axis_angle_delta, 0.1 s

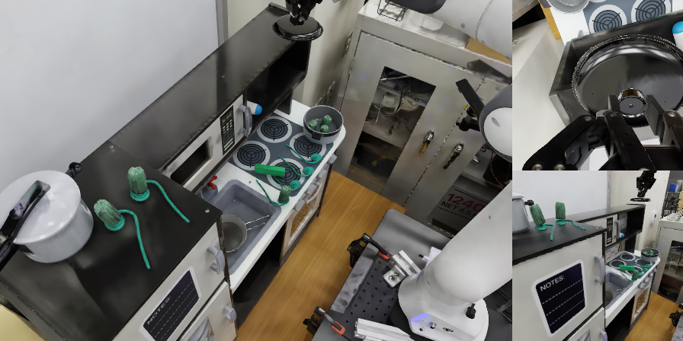R 567 -259 434, 27 -7 -96, 31 95 2, 30. Camera 215 506 964, 31 -50 -81, -85 -53 0

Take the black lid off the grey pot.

position: 4.0 0.1 -0.1; rotation: -0.41 0.21 -0.89 2.3; gripper: 0.0
